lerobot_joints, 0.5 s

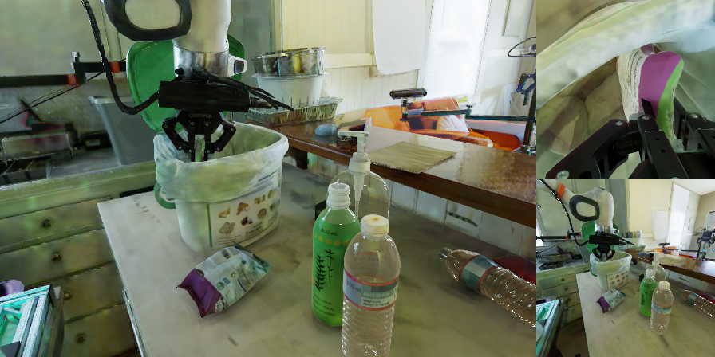R joints 3 -20 6 -141 20 119 -78, 410 121 184, -6 26 -96, -96 25 12, 20. Camera 286 -507 368, 37 87 -34, 91 -41 -4
{"j1.pos": 2.6, "j2.pos": -19.9, "j3.pos": 5.7, "j4.pos": -141.0, "j5.pos": 19.9, "j6.pos": 118.7, "j7.pos": -77.5, "grip.pos": 23}

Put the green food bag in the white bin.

{"j1.pos": 2.6, "j2.pos": -20.0, "j3.pos": 5.7, "j4.pos": -141.0, "j5.pos": 20.0, "j6.pos": 118.7, "j7.pos": -77.5, "grip.pos": 39}
